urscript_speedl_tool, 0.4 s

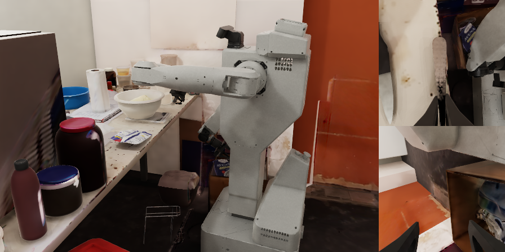R 266 887 1912, 82 54 -20, -49 84 23, 54. L -40 544 1945, 21 86 47, 92 -1 -38, 8. Camera 581, 0 34 94, 100 0 0

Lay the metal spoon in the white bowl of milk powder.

speedl(in_tool([0.000, 0.000, 0.000, 0.00, 0.00, 0.00]), a=5) # right
rq_move(101) # right
speedl(in_tool([0.011, -0.050, -0.234, -0.01, -0.01, 0.12]), a=5) # left
rq_move(255) # left
